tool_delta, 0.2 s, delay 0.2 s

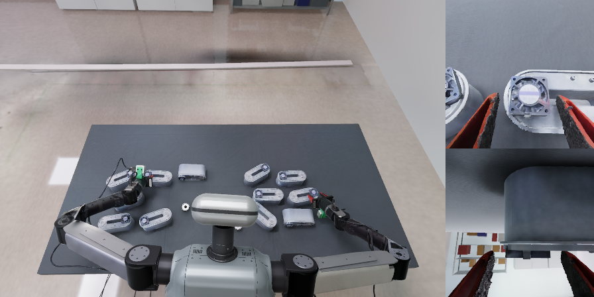R 512 1220 553, -17 59 79, -98 1 -21, 57. L -383 1223 649, 5 62 78, 100 0 -6, 57. Camera 1303, 2 82 57, 100 -2 0

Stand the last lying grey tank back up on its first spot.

R482505485500500500501 L518508489500500500501
